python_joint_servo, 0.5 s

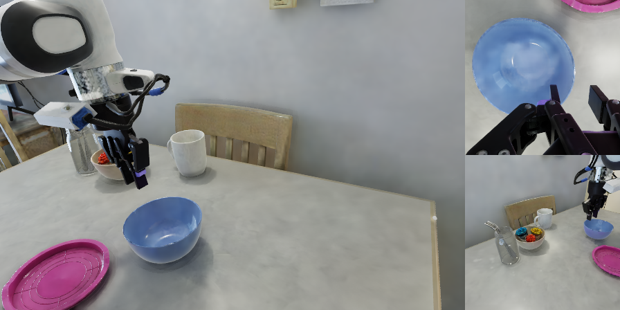R joints 9 23 -11 -113 -3 137 9, 612 -35 140, 0 -10 -99, 18 98 -10, 36. Camera 283 -465 431, 76 46 -45, 49 -87 -8
arm.servo_j([0.152, 0.410, -0.188, -1.974, -0.056, 2.389, 0.159])
arm.gripper.move(0.036)

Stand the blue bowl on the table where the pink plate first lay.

arm.servo_j([0.159, 0.444, -0.189, -1.943, -0.069, 2.366, 0.183])
